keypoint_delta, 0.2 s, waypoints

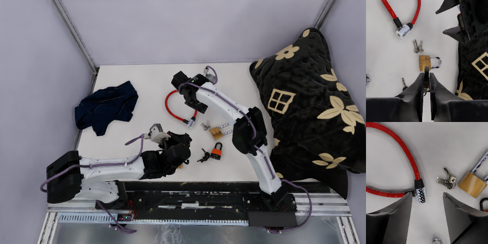R 40 833 560, 28 83 48, 83 3 -55, 48. L -26 801 392, 15 36 92, 63 -76 20, 8. Camera 965, -4 87 50, 100 4 0

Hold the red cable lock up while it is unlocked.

R461547500489496509502496511 L503427488516449504542446512
